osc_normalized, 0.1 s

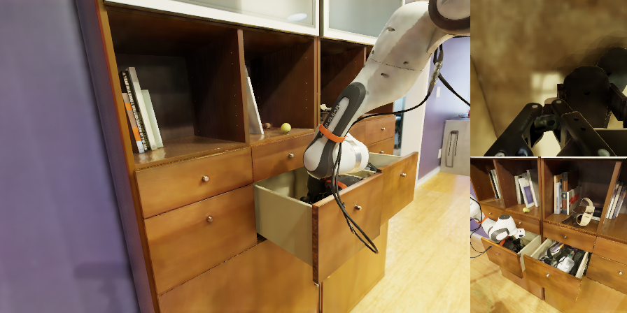R 586 73 58, 20 4 -98, -19 98 0, 47. Camera -10 614 474, 90 -39 -22, -41 -91 -8

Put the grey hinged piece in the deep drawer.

[-0.002, -0.001, 0.003, 0.000, 0.000, 0.000, 0.83]
